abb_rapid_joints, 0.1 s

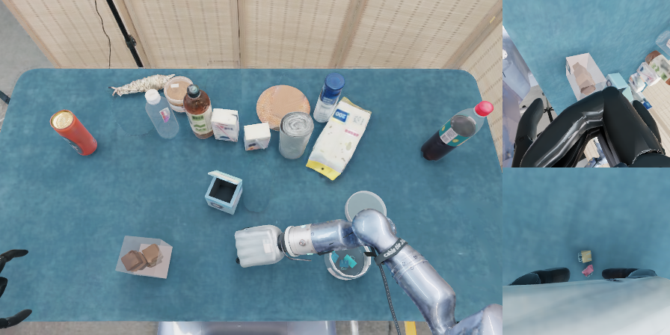R joints 49 -108 64 -51 -58 -59 -116, 341 -24 25, -5 -14 -99, -26 96 -12, 35, tips -11 96 114, -24 126 139, -27 79 86, -39 82 70, -56 79 65. L joints 51 -110 -97 -101 37 -45 85, 243 406 205, 37 -54 -76, 91 5 41, 99, tips 14 74 134, 26 160 137, 30 80 88, 41 83 68, 58 79 64. Camera 235 -11 846, 36 2 -93, 4 -100 0
T_ROB_R: MoveAbsJ [48.7,-107.5,64.2,-50.9,-58.0,-59.0,-116.3], vmax, fine, tool0;
T_ROB_R: g_MoveTo 35.1;
T_ROB_R: Set_thumb [-10.9,96.0,114.4];
T_ROB_R: Set_index [-24.4,126.0,138.8];
T_ROB_R: Set_middle [-26.8,78.8,86.4];
T_ROB_R: Set_ring [-39.3,82.0,70.4];
T_ROB_R: Set_little [-56.0,78.8,64.8];
T_ROB_L: MoveAbsJ [51.3,-109.8,-96.9,-100.5,36.7,-45.3,84.9], vmax, fine, tool0;
T_ROB_L: g_MoveTo 98.5;
T_ROB_L: Set_thumb [13.9,73.8,134.0];
T_ROB_L: Set_index [25.8,160.1,137.1];
T_ROB_L: Set_middle [30.3,79.7,87.9];
T_ROB_L: Set_ring [40.8,82.7,68.3];
T_ROB_L: Set_little [57.5,78.8,64.3];

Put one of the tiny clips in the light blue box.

T_ROB_R: MoveAbsJ [46.9,-108.6,63.9,-50.5,-58.0,-59.1,-118.4], vmax, fine, tool0;
T_ROB_R: g_MoveTo 33.5;
T_ROB_R: Set_ring [-39.2,82.1,70.3];
T_ROB_R: Set_little [-55.9,78.8,64.8];
T_ROB_L: g_MoveTo 100.8;
T_ROB_L: Set_thumb [13.8,74.6,133.6];
T_ROB_L: Set_index [25.9,159.4,137.3];
T_ROB_L: Set_middle [30.3,79.7,87.8];
